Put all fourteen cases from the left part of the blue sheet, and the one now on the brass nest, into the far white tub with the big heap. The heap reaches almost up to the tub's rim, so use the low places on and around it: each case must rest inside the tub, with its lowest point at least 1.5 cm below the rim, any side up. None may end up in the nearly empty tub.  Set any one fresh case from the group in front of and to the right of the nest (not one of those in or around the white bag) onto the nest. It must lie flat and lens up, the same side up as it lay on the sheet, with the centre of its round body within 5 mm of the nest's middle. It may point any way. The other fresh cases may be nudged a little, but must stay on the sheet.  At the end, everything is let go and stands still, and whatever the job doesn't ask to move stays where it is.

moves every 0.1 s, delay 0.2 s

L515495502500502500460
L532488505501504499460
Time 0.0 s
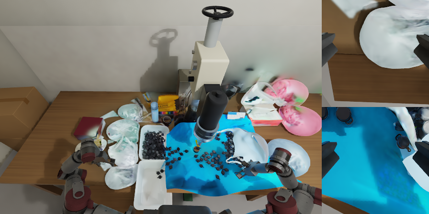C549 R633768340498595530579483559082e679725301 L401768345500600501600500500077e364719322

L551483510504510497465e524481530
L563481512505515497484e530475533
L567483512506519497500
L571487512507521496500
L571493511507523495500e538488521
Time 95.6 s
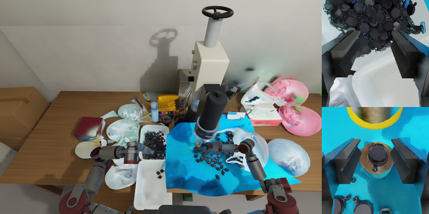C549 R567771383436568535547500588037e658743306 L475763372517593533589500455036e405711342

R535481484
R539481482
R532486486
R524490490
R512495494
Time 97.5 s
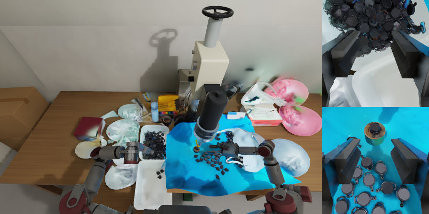C549 R585761374436568535548499588037e670737300 L475763372517593533589500455036e405711342

done
